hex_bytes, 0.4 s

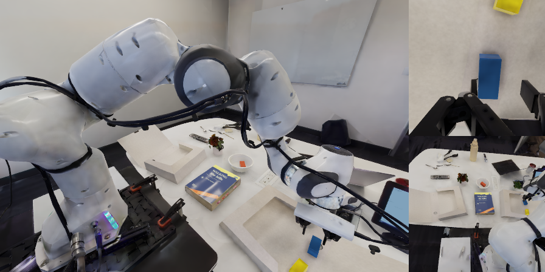R 372 580 362, 4 100 -8, -75 9 66, 56. Camera 644, -1 44 90, 100 2 0

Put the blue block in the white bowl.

8057F98138028047F85C6
